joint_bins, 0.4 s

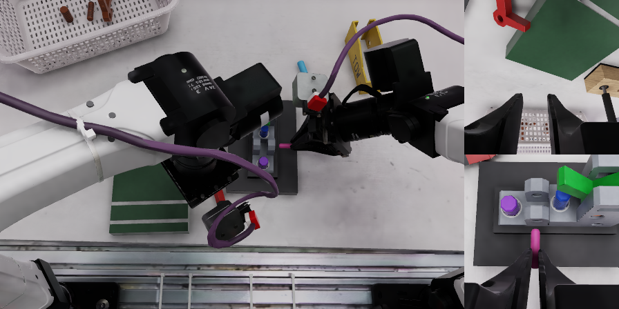R joints 21 87 44 -15 -52 -50, 254 -82 76, 3 85 -53, 100 -3 0, 7. L joints -55 96 81 -78 -7 89, 211 98 134, 8 10 -99, -57 82 4, 24. Camera -3 17 690, 36 1 -93, 1 -100 -1

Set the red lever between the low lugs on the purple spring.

128 128 128 128 128 128 0 95 153 143 120 122 124 73
